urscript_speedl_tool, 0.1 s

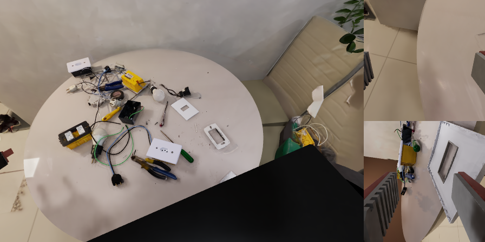R 252 613 100, -76 20 62, 28 96 3, 36. L -602 527 227, -27 65 71, 93 -1 37, 70. Base. Head -22 55. Camera 658, 0 82 57, 100 0 0

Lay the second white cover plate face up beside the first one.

speedl(in_tool([-0.010, 0.029, -0.004, 0.16, 0.19, 0.22]), a=5) # right
rq_move(129) # right
speedl(in_tool([0.000, 0.000, 0.000, 0.00, 0.00, 0.00]), a=5) # left
rq_move(0) # left
set_base([0.000, 0.000, 0.00])
set_head([0.00, 0.00])
